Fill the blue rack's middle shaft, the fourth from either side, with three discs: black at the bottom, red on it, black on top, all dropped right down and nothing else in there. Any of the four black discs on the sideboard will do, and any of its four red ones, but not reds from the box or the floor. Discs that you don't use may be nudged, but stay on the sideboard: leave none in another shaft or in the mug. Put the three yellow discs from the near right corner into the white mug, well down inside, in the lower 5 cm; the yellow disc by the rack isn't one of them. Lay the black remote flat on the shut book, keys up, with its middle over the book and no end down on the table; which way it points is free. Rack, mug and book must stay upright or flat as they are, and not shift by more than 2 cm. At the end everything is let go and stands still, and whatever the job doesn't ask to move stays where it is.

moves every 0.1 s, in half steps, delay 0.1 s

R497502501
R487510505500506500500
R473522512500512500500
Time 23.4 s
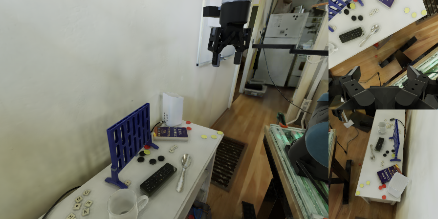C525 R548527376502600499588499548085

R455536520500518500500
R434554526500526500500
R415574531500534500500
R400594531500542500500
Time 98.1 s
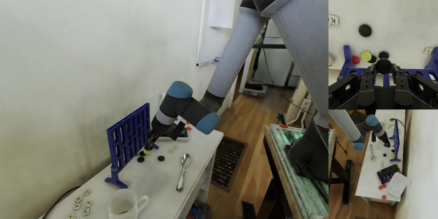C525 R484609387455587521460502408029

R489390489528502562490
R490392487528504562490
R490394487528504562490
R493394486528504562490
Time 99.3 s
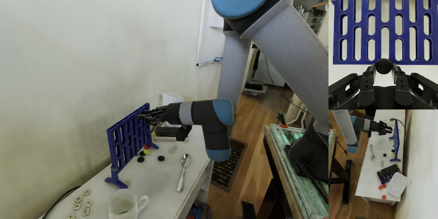C525 R480572383413524543456501410029

R478466506512502527490
R482480507508502517490
R481490509506502511490
R483496510503502508490
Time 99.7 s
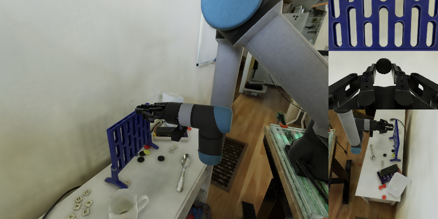C525 R477567383411509544456501410029

R482498512504502506490
R483500510502502505490
R483500510
R485500509502500505490
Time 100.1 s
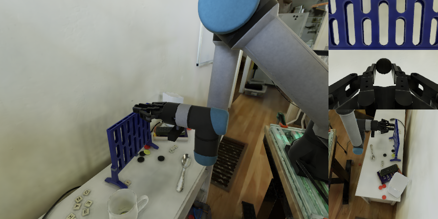C525 R475566385411506545455500411029

R485500509
R488500508
R488500508502500505490
R490500509
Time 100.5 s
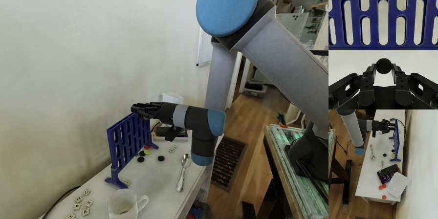C525 R473566385411504545455500410029

R491500507
R492500508
R492502508
R492502508
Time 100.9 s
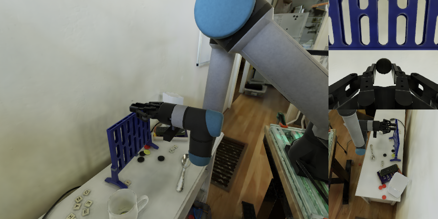C525 R472566386411503545455500410029

R492502508501502503490
R493502506
R493502506
R493500506
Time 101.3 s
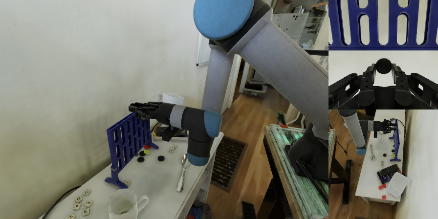C525 R471566386411502545455500411029

R493500506
R493500506501500503490
R493502506
R493502506
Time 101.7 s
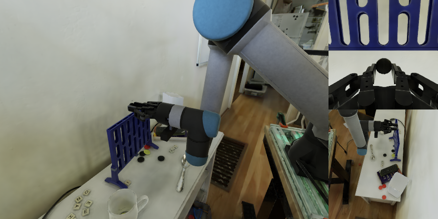C525 R470566387411501545455500411029

R496502505
R498502504
hold
hold
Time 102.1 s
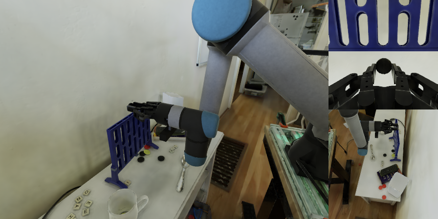C525 R470566387411500545455500411029

hold
hold
R499502502
R499504502
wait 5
R501502498
R501504498
R501506498500496500490
R501506498
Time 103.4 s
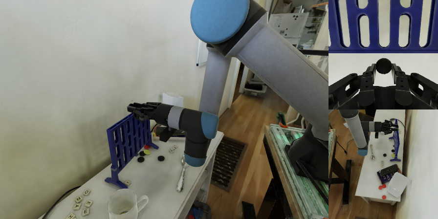C525 R470567387411500545455500411029

R501506498
R501506498500496500490
R501508498
R501508498
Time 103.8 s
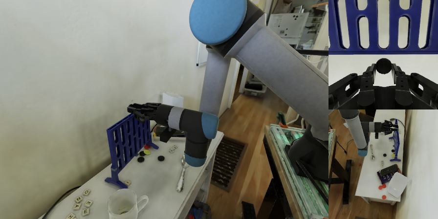C525 R470568387410500543457500410029

R503508499500496500490
R502508501
R502508501
R502508501
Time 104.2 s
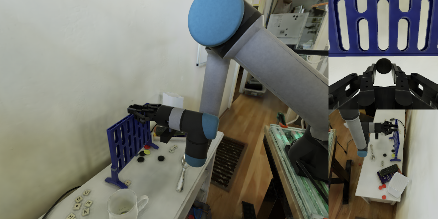C525 R470569387409500542458500409029

R500508500
R500508500
R500508500
R500508500
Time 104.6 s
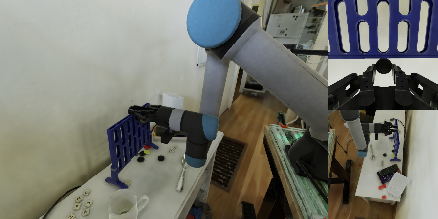C525 R470570387409500542458500409029

R500508500
R500508500
R500508500
R500508500
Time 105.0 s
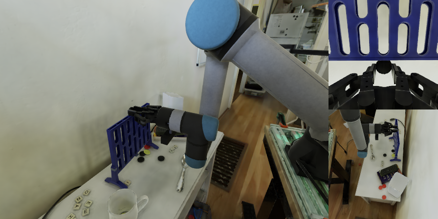C525 R470571387409500542458500409029

R500508500
R500506500
hold
hold
